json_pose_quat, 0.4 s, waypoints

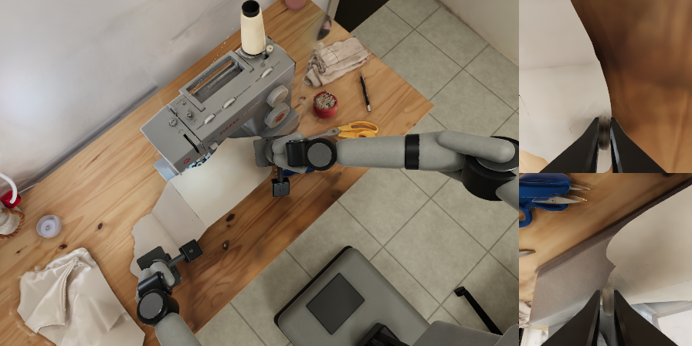R 594 -66 108, 42 -14 -90, 52 85 11, 11. L 548 333 21, 13 -3 -99, -98 15 -14, 9. Camera 374 163 962, 21 -19 -96, -66 -75 0
{"right": {"position": [0.594, -0.066, 0.108], "rotation": [0.225, 0.274, 0.935, -0.010], "gripper": 0.011}, "left": {"position": [0.548, 0.333, 0.021], "rotation": [0.040, -0.648, 0.759, -0.057], "gripper": 0.009}}

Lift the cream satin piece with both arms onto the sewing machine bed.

{"right": {"position": [0.594, -0.070, 0.107], "rotation": [0.224, 0.278, 0.934, -0.010], "gripper": 0.000}, "left": {"position": [0.548, 0.332, 0.020], "gripper": 0.000}}
